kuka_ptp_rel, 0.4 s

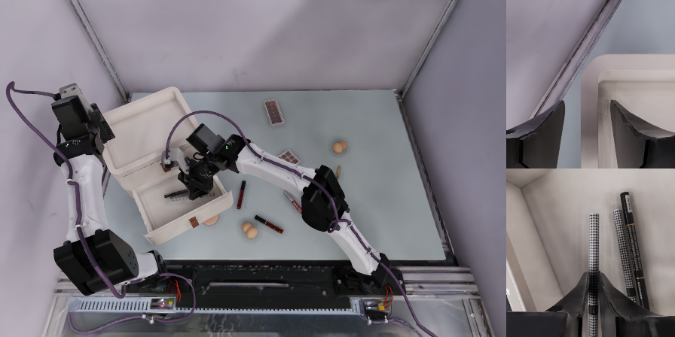R joints 58 134 126 -46 -36 -21, 223 214 136, -24 72 -65, 97 12 -22, 9. L joints 22 75 74 -30 -8 -4, 350 474 270, 74 44 -51, 51 -86 0, 44. Camera -175 7 949, 51 3 -86, 1 -100 -2

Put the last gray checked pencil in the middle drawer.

R: PTP_REL {A1 0.56, A2 1.25, A3 -0.50, A4 2.10, A5 0.33, A6 0.78}
R: GRIP(0.0)
